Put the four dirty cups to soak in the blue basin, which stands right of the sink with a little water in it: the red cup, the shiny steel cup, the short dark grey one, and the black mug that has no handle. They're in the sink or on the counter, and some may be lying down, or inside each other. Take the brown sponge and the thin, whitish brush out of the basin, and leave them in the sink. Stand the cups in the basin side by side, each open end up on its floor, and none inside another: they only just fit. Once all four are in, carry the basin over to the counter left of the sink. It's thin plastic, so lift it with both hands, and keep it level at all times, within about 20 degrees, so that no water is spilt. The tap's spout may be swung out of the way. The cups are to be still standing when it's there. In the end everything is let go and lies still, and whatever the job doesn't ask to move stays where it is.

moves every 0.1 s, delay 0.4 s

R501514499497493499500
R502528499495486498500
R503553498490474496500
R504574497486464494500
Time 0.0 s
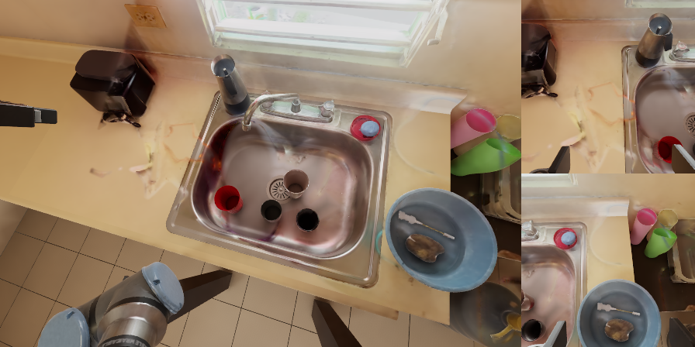C569 R583566257514587547596499472088 L402567304511587548597501475088

R505591496483456493500
R506603495481450492500
R506610494480447492500
R507613493480445492500
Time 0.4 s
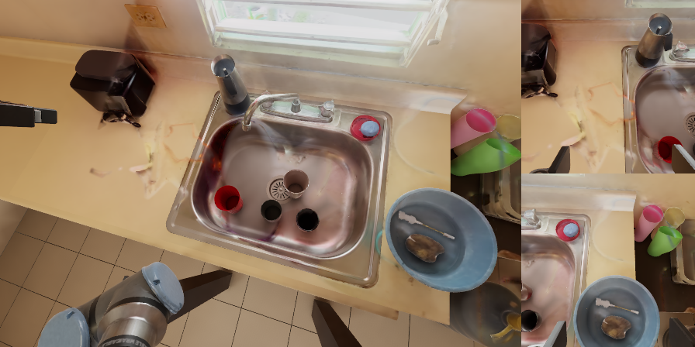C569 R583572257511589545598497482088 L402567304511587548597501475088

R507615493479444492500
R507615493479443492500
R507612493479445492500
R507609492480447493500
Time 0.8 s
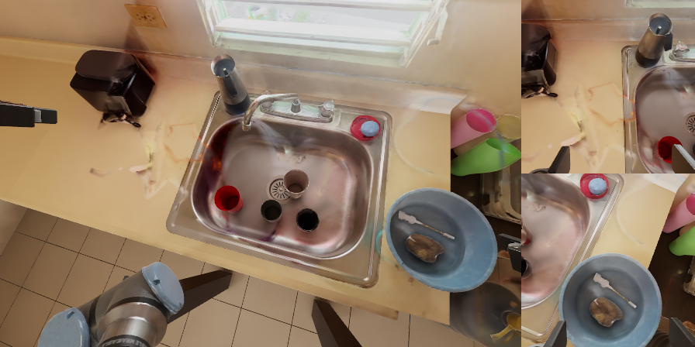C569 R585599256501595531596490528088 L402567304511587548597501475088

R507593493483455494500
R506578494485462495500
R504553496490474496500
R502533497494483497500
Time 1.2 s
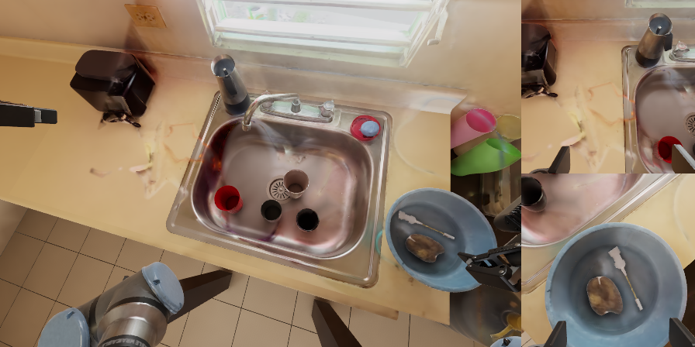C569 R587626255498599513572493569088 L402567304511587548597501475088

R501518498497491499500
R500509499498495499500
R500504500
hold
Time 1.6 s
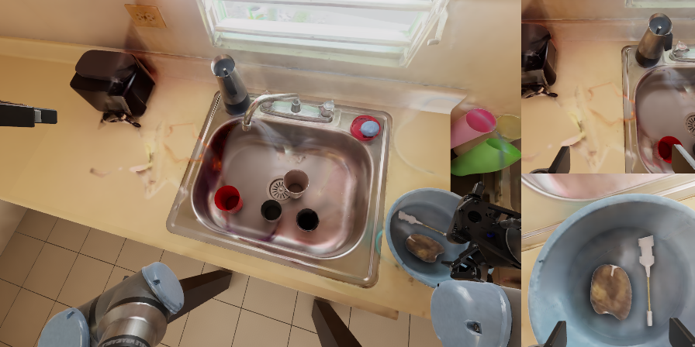C569 R588643253499600501549499587088 L402567304511587548597501475088

hold
hold
hold
hold
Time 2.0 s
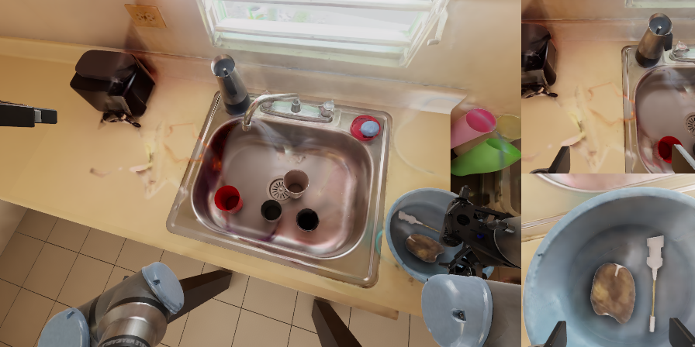C569 R588646253500600500545500589088 L402567304511587548597501475088

hold
R500510500
R501522501
R501540501
R501556500
R501558499
R500555499
R500546498
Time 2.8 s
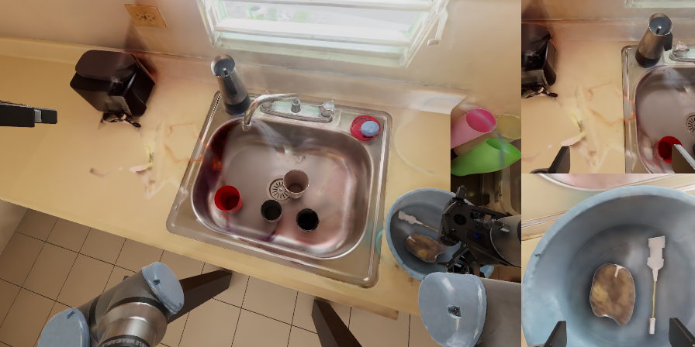C569 R588649253500600500545500589088 L402567304511587548597501475088

R500538498
R500526498
R500517499
R500509499500500500460
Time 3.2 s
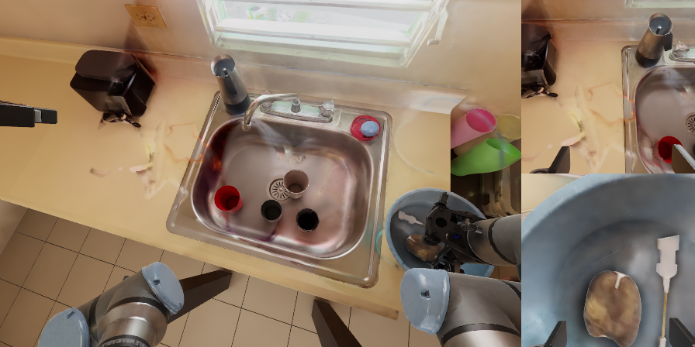C569 R588662254500600500545500589088 L402567304511587548597501475088

R500505499500500500460
R500503499500500500460
R500502499
R500501499500500500460
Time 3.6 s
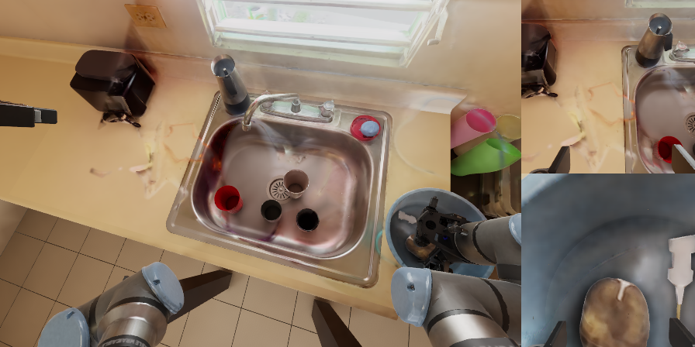C569 R588667253500600500545500589088 L402567304511587548597501475088

R500501499500500500460
R500500498500500500460
R500500499500500500460
R500500499500500500462
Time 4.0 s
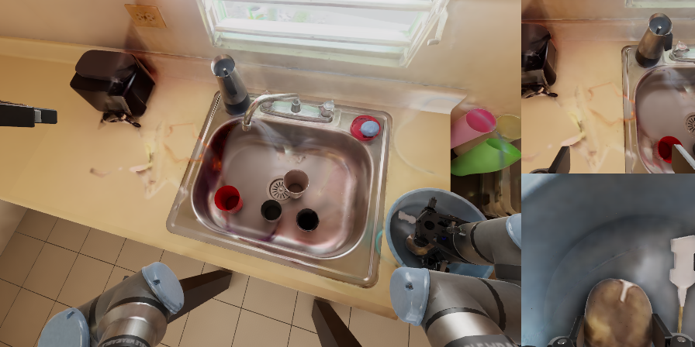C569 R588668254500600500545500589047 L402567304511587548597501475088

R499498498500500501476
R499498498500500500490
R499498499500500500493
R499498499
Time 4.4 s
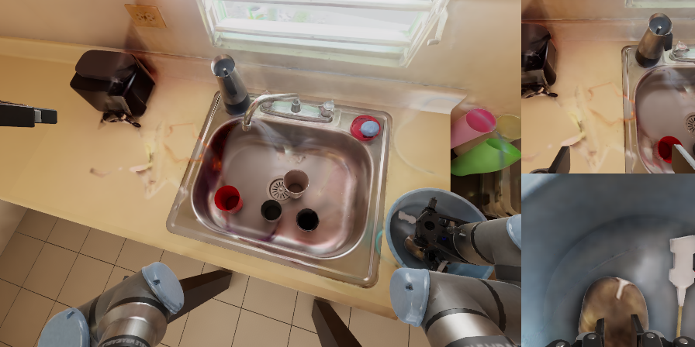C569 R588668253500600500545500589011 L402567304511587548597501475088

hold
hold
hold
hold
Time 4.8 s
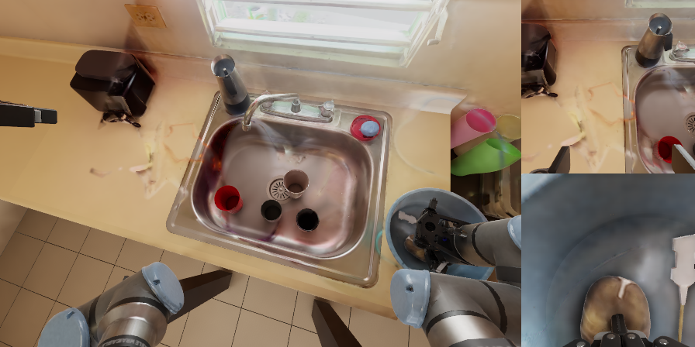C569 R588668253500600500545500589000 L402567304511587548597501475088

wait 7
R500497501500500500522
R501494501500500500522
R501492501500500500540
R501491500500500500540
R500493500500500500540
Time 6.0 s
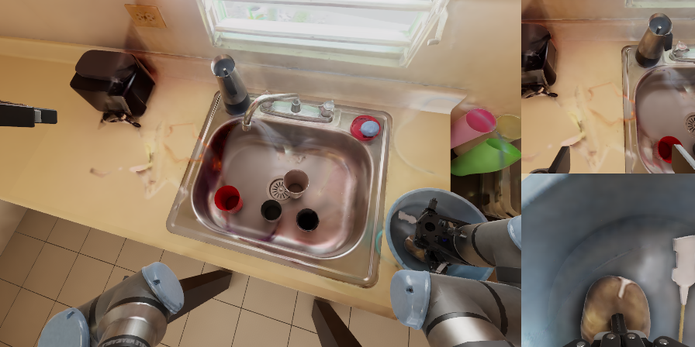C569 R588668253500600500545500589001 L402567304511587548597501475088

R500495500500500500540
R500497500500500500540
R500498500500500500540
R500499500500500500535
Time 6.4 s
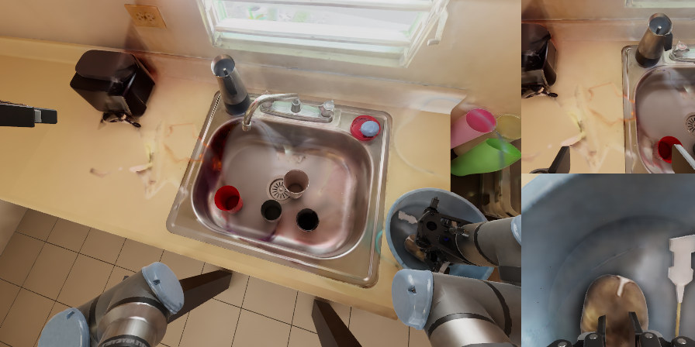C569 R588666253500600500545500589034 L402567304511587548597501475088

R500499500500500500525
R500500500500500500513
R500500500500500500506
hold
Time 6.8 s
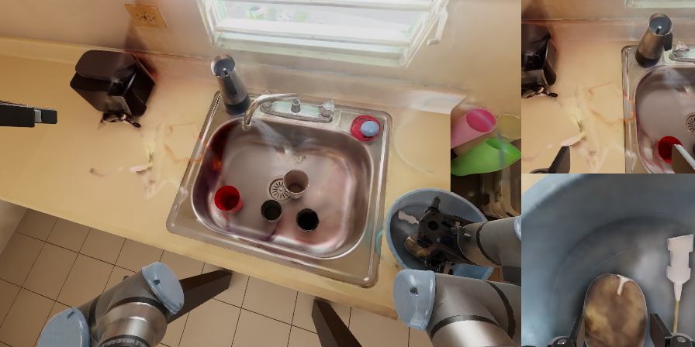C569 R588665253500600500545500589071 L402567304511587548597501475088

hold
hold
hold
hold
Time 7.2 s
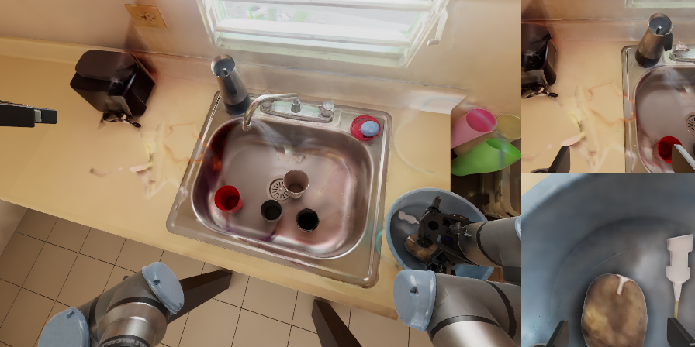C569 R588665253500600500545500589085 L402567304511587548597501475088

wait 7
R500505500
R500510500
R500515500
R500518499
R500515499
R500510499
R500506499500500501460
R500503499500500501460
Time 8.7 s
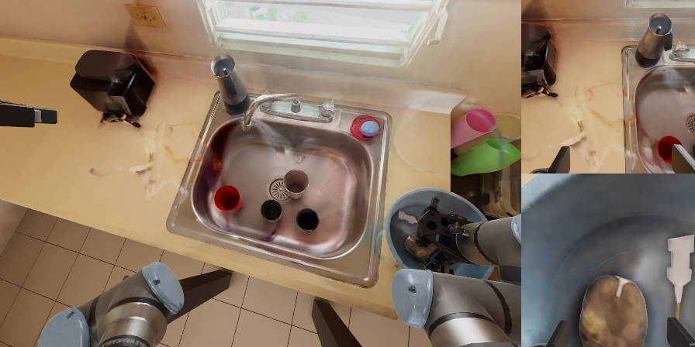C569 R588667253500600500545500589085 L402567304511587548597501475088

R500502499500500500460
hold
R500501499500500500460
R500500500500500500460
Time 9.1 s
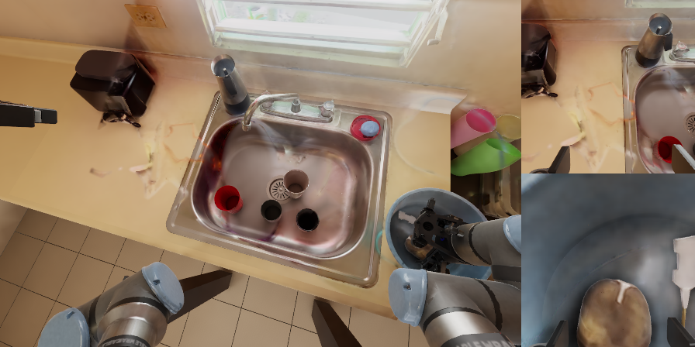C569 R588670253500600500545500589085 L402567304511587548597501475088

R500500500500500500460
R500500500500500500460
R500500500500500500460
hold
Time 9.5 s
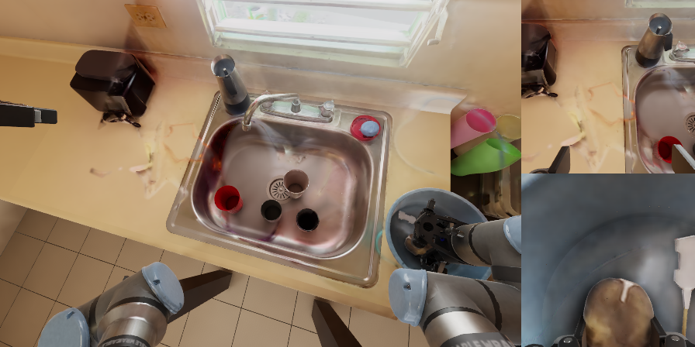C569 R588670253500600500545500589054 L402567304511587548597501475088

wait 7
R500486500
R500472500
R499449502
R497430504
R488425516
R478425528
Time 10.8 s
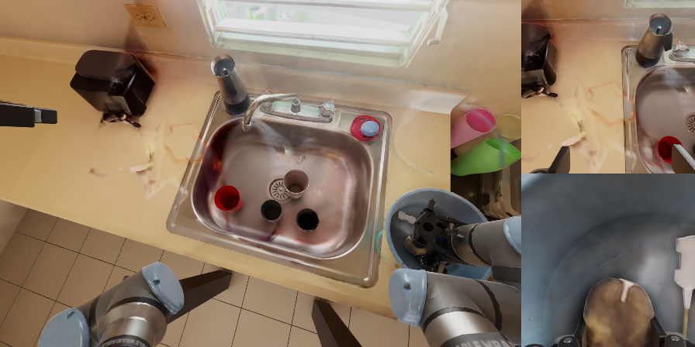C569 R588669253500600500545500589054 L402567304511587548597501475088

R463438547
R450449562
R440468575
R433484583
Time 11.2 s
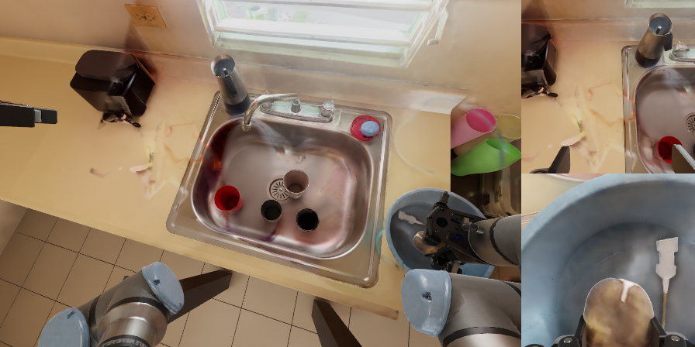C569 R587653255500600500545500589054 L402567304511587548597501475088

R430503586
R429518586
R432536583
R435550580
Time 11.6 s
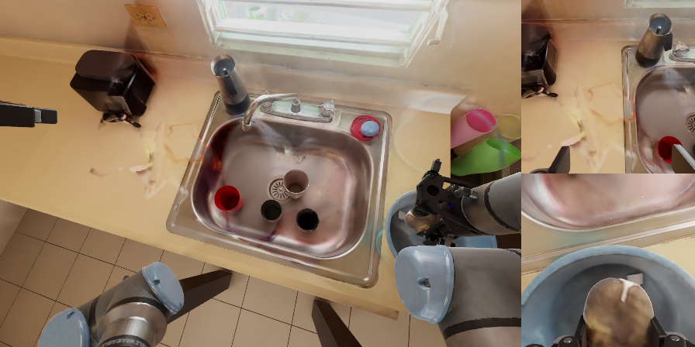C569 R575642270500600500545500589054 L402567304511587548597501475088

R441565572
R447577566
R455589555
R463598546
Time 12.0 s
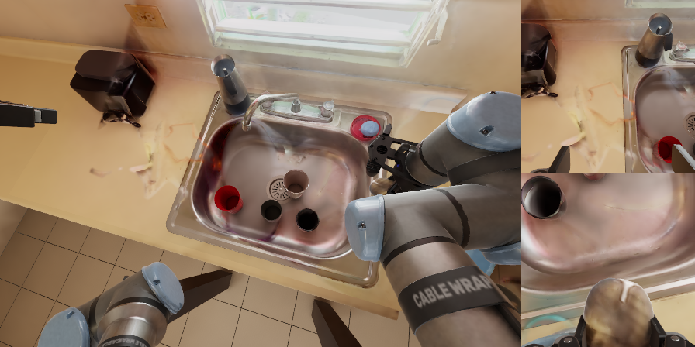C569 R559648291500600500545500589054 L402567304511587548597501475088

R473605533
R480610524
R488602514
R493594508
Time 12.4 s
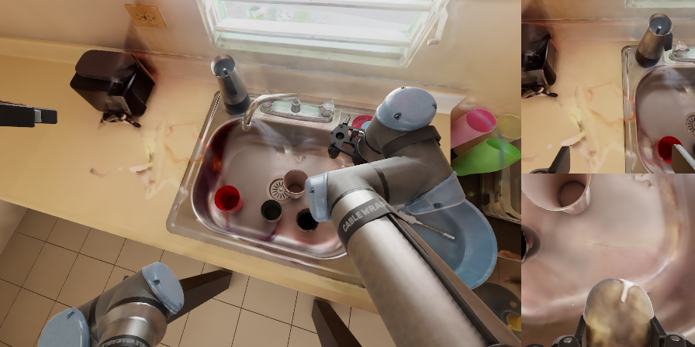C569 R547666306500600500545500589054 L402567304511587548597501475088

R496574504
R498558502
R499538501
R499523501
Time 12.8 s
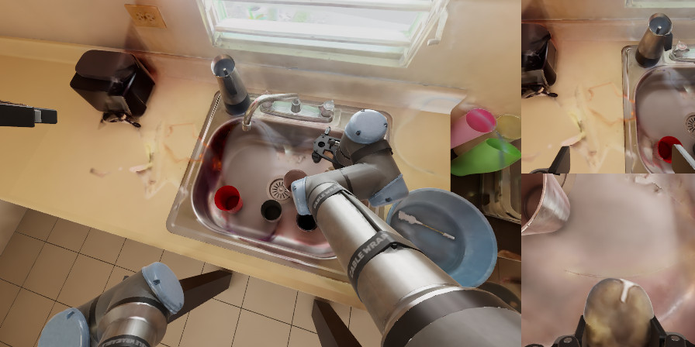C569 R542692311500600500545500589054 L402567304511587548597501475088

R499512501500500500523
R499506501500500500523
R499502501500500500523
R500500501500500500523
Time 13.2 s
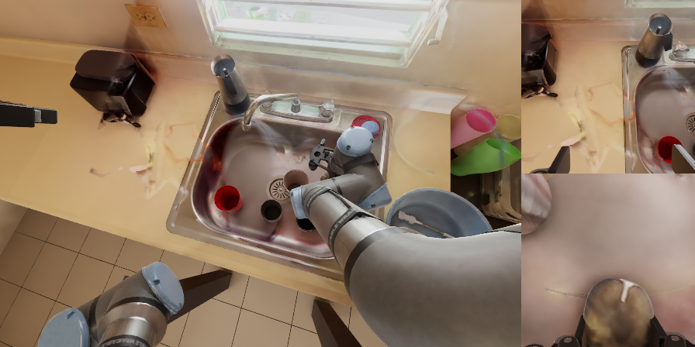C569 R542705311500600500545500589054 L402567304511587548597501475088

R500498500500500500520
R500497500
R500497500
R500497500
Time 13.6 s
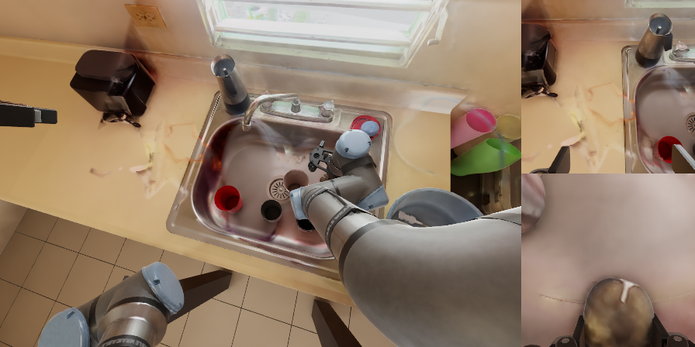C569 R542707312500600500545500589064 L402567304511587548597501475088

R500498500
hold
hold
hold
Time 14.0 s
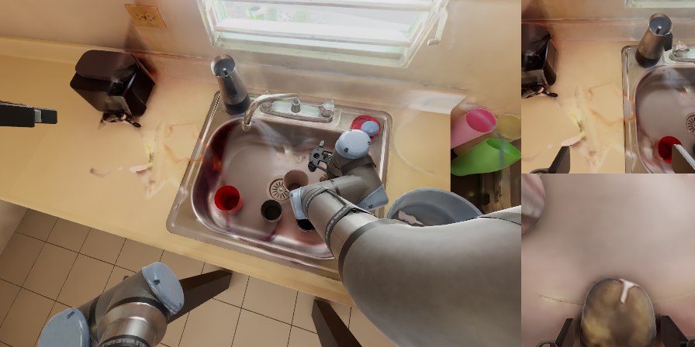C569 R542707312500600500545500589076 L402567304511587548597501475088

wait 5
R500487500
R500472500
R502447498500501501495
R504425497500501501495
R512410489501501502488
R520400482501501502488
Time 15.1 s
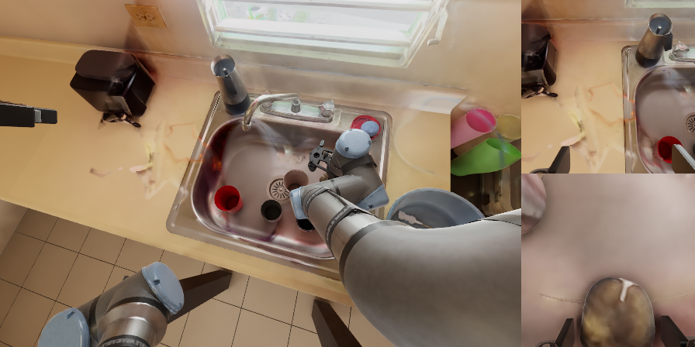C569 R542705312500600500545500589076 L402567304511587548597501475088

R531399471501501502484
R540401463501501503485
R548407455501501503483
R555412449502501503484
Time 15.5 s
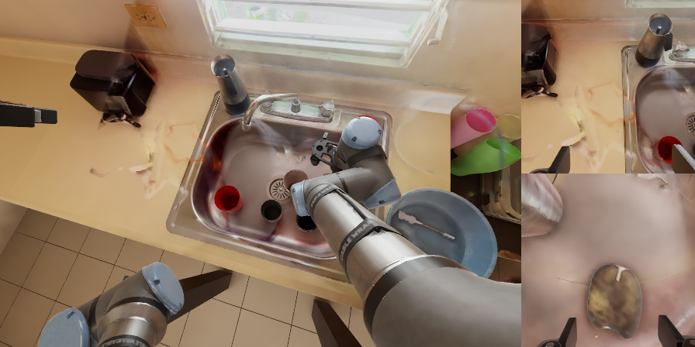C569 R543687311499600500546500589071 L402567304511587548597501475088

R561420443502501503483
R565426439502501503485
R569436435502501503487
R572443432501501503489
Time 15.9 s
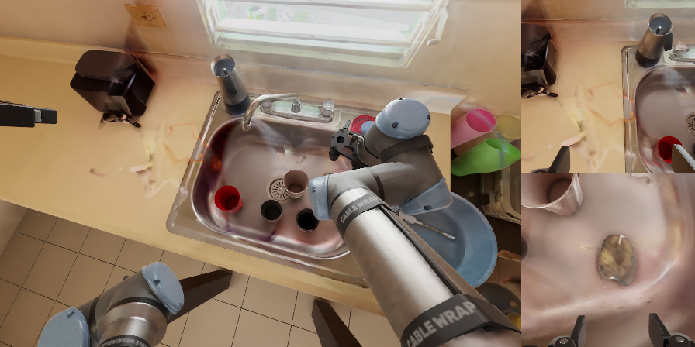C569 R553664302497600501546500589056 L402567304511587548597501475088

R568461435501501502495
R563476439
R549498453501501502500
R536514465
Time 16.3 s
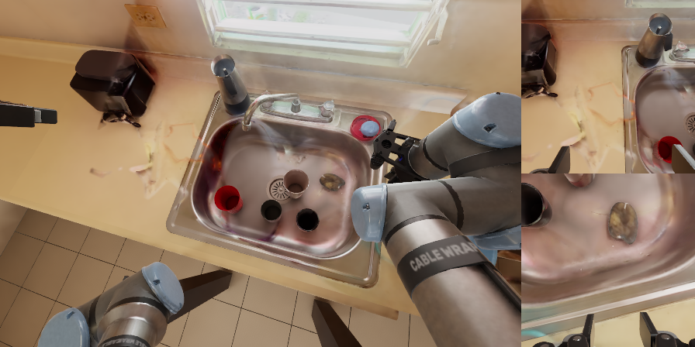C569 R569647287495600503547500588041 L402567304511587548597501475088

R522516478
R513513487
R506508493
R503505497
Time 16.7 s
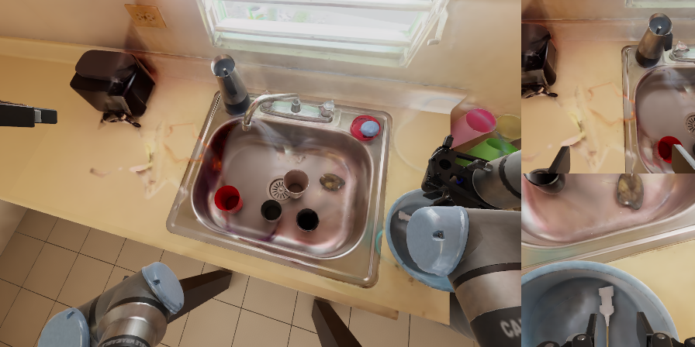C569 R582642275493600503548500588038 L402567304511587548597501475088

R501502498
hold
hold
hold
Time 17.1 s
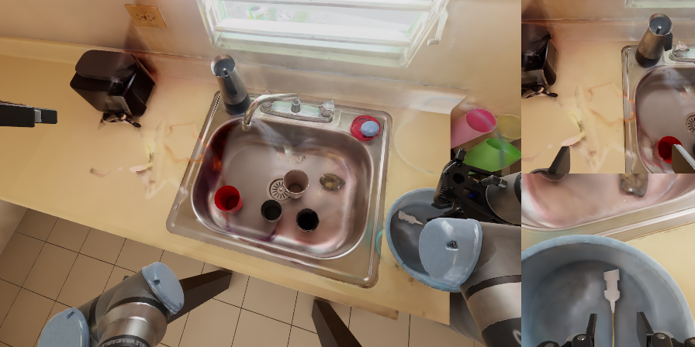C569 R586645271493600504548500588038 L402567304511587548597501475088

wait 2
R499511501499500498500
R498523502498500496500
R497542503497500494500
R496558503496500492500
R496560503496500493500
R497558502497500495500
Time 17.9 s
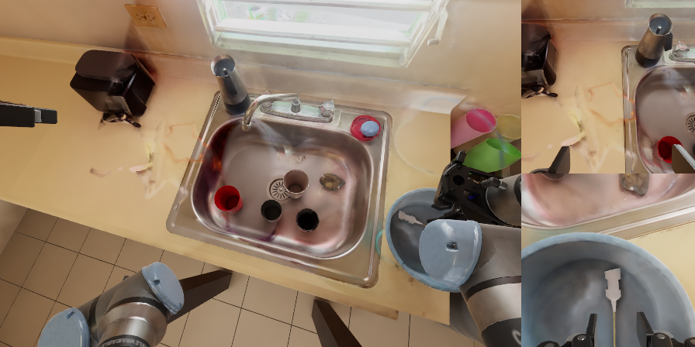C569 R586647271493600504548500588038 L402567304511587548597501475088

R498548501498500497500
R499539500
R500527500
R500517500
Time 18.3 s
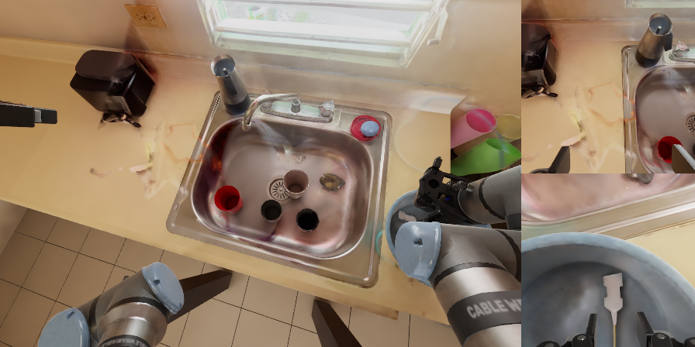C569 R585658271498600501548500588038 L402567304511587548597501475088

R500510500500500499463
R500505500500500500463
R500503500500500500463
hold
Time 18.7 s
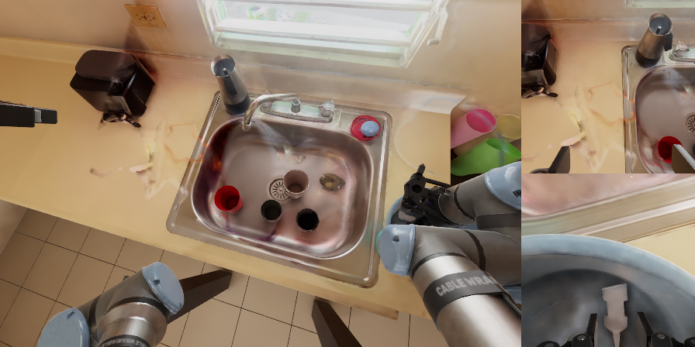C569 R585667272500600500548500588038 L402567304511587548597501475088

R500500500500500500476
R500500499500500500480
R500500499500500500480
R500500499500500500480
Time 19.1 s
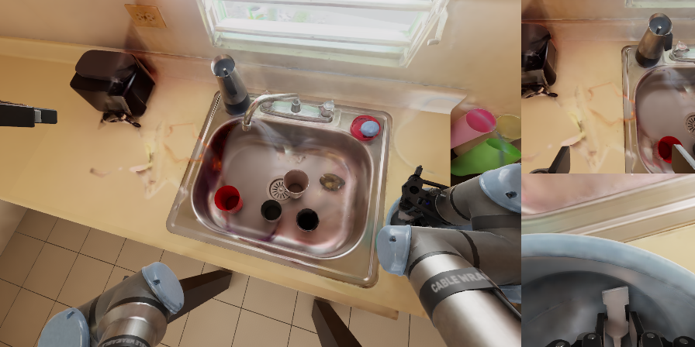C569 R585669272500600500548500588021 L402567304511587548597501475088

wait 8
R500487499
R500473499
R499451497499504500490
R498430497500507500490
R488419493500515500490
R478413491500522500490
R461422494500527500490
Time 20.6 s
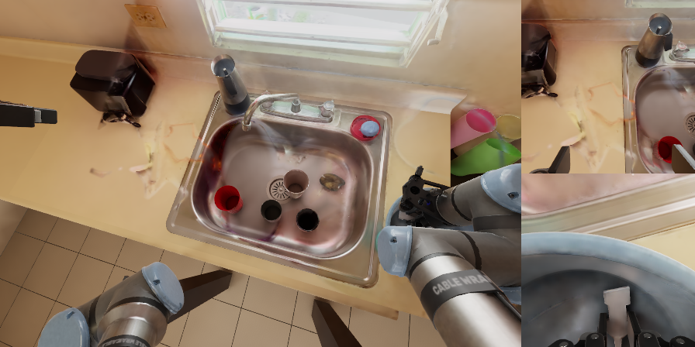C569 R585666271500600500548500588021 L402567304511587548597501475088

R448432498500530500490
R432456506500533500490
R421476512501534500490
R415504518501537500490
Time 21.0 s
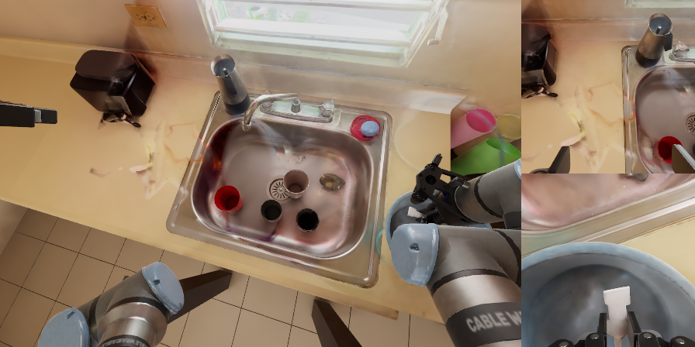C569 R582648270500600499559500580021 L402567304511587548597501475088

R413527523501538500490
R419550526500540500490
R426567528500540500490
R439581529500541500490
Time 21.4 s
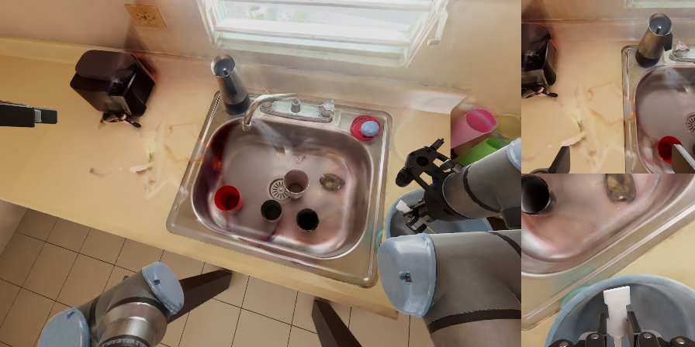C569 R568639271500600499577500564021 L402567304511587548597501475088

R450589531500541500490
R463596531500540500490
R473600532500540500490
R483603532500539500490
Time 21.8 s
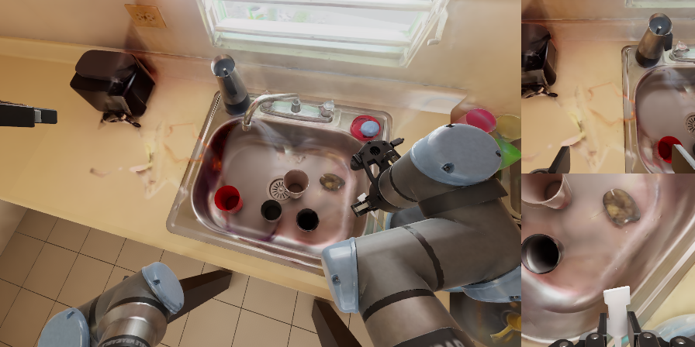C569 R546651279500600500595500532021 L402567304511587548597501475088

R491604531500538500490
R495595524500528500490
R498586516500519500490
R500568509500511500490
